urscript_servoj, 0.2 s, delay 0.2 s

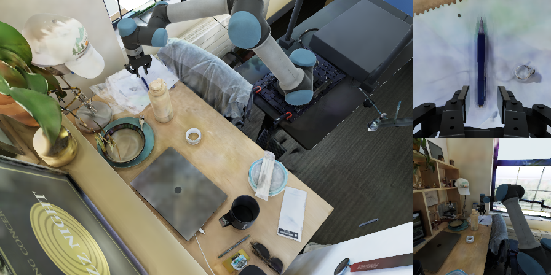R joints -232 -49 68 -110 -90 -129, 564 -512 119, -1 0 -100, 98 -22 -1, 29. Camera 935 387 1208, -30 -34 -89, -75 67 0
servoj([-4.0534, -0.8490, 1.1898, -1.9117, -1.5747, -2.2589])
rq_move(169)

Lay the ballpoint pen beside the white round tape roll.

servoj([-4.0439, -0.8249, 1.2780, -2.0240, -1.5744, -2.2493])
